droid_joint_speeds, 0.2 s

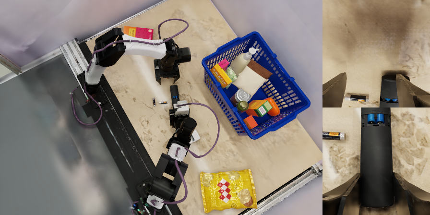R joints 35 106 38 35 -27 -17, 303 -10 19, 35 80 -48, 92 -40 0, 38. L joints -19 117 85 -60 0 -86, 337 150 30, -5 1 -100, 92 -39 -5, 59. Camera 104 -206 1184, 12 21 -97, 86 -51 -1

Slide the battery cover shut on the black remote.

[0.00, 0.00, 0.00, 0.00, 0.00, 0.00, 1.00, 0.00, -0.01, -0.03, 0.02, 0.00, 0.01, 0.32]
